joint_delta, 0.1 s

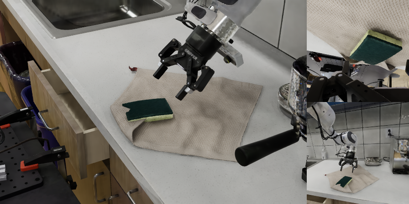R joints -1 42 -15 -88 3 86 152, 482 -133 252, -68 8 -73, 8 -98 -18, 88. Camera -75 -1007 858, 43 73 -53, 86 -51 0

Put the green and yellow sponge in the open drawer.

R514542440571567447623501
